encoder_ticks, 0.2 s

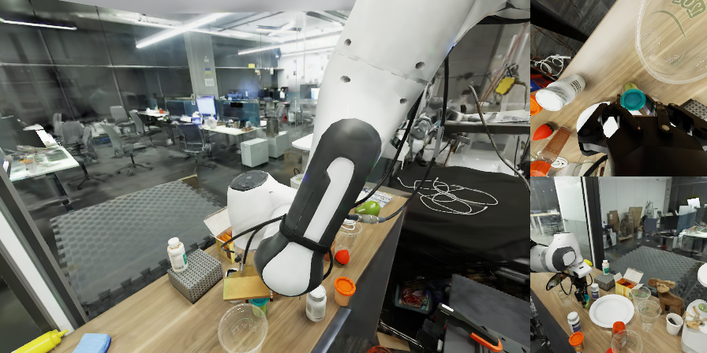R joints 16 35 -3 -123 -14 161 70, 552 133 48, 7 -7 -99, 70 72 0, 51. Camera 267 383 541, 64 -66 -40, -73 -68 -5
2231,2449,2020,643,1890,3885,2846,51

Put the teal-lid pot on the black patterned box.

2215,2368,2042,624,1902,3822,2816,10
